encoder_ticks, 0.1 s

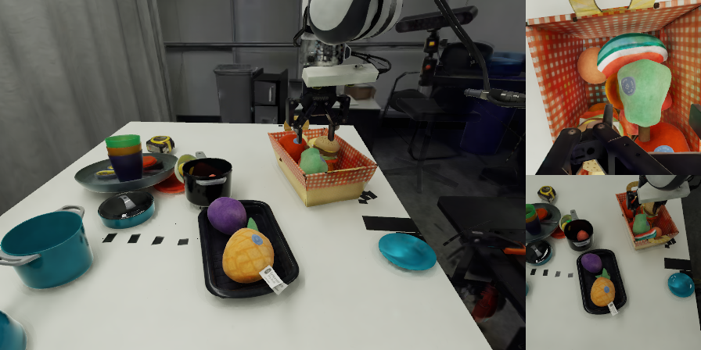R joints -11 23 -22 -118 12 140 35, 493 -319 136, -2 0 -100, 97 25 -2, 73. Camera 566 340 399, 7 -87 -48, -100 -8 0
1919,2312,1800,701,2190,3639,2445,73

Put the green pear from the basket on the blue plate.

1900,2373,1825,709,2236,3696,2444,73
